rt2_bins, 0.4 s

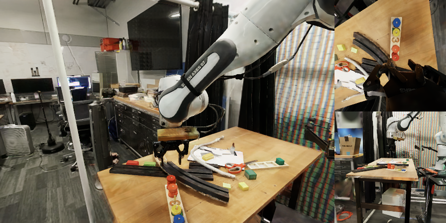R 540 40 144, 0 0 -100, 60 80 0, 63. Camera 130 459 508, 69 -68 -24, -70 -71 -2

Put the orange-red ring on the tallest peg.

0 128 128 129 128 128 128 63
